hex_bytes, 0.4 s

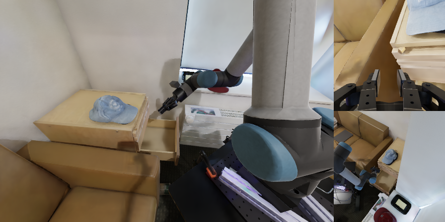R -6 408 495, -73 54 -43, -23 40 89, 26. Camera 500, 3 64 77, 100 -5 0

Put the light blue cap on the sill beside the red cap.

A5B76599094BC29BD8B1C
